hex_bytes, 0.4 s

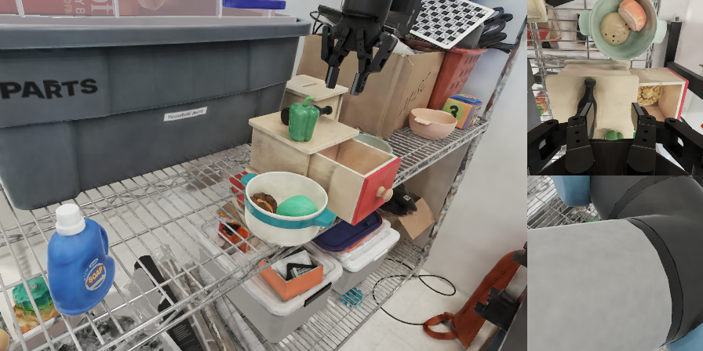R 160 156 610, -12 98 -17, 71 -4 -71, 44. Camera 346, 5 51 86, 100 -9 0

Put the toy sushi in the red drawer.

89882087D7C487C72F7BF
